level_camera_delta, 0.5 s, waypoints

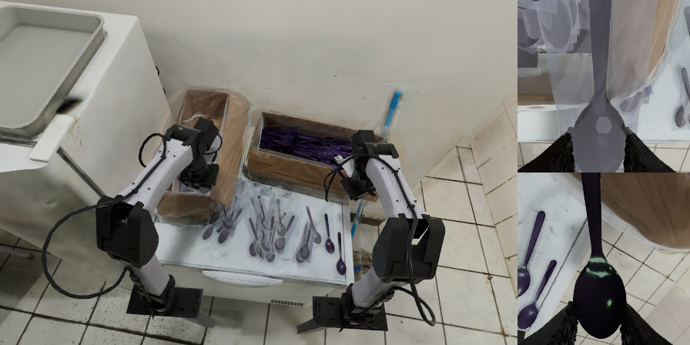R 321 797 406, 20 98 7, 90 -21 39, 30. L -156 776 417, 2 100 3, 99 -2 -11, 30. Camera 984, 1 86 52, 100 -1 0

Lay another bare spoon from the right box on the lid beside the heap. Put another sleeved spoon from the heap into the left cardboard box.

R439569389503546518470 L438519575499504502470
